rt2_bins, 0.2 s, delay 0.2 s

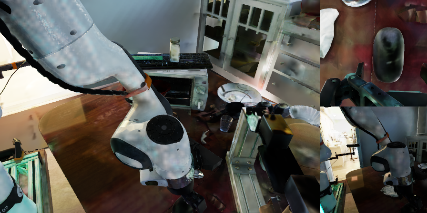R 478 -180 58, 24 7 -97, 29 -96 0, 87. Camera 256 -481 678, 34 72 -60, 91 -42 0

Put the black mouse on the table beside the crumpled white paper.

0 132 129 115 128 128 128 2
